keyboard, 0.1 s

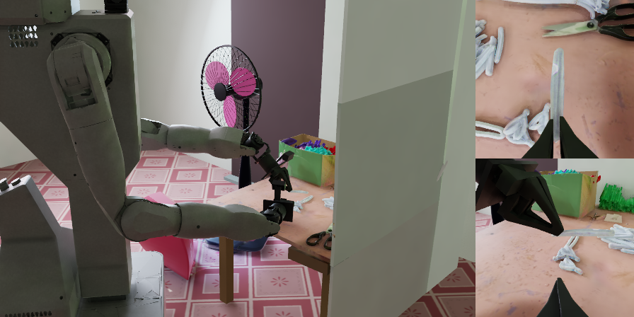R 159 798 1739, 29 9 95, 96 0 -29, 0. L 187 789 1840, 62 65 -43, -56 -1 -83, 6. Base. Camera 879, 0 34 94, 100 0 0

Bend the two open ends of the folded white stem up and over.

R> r1 w5 L> a5 w5 e1 x6
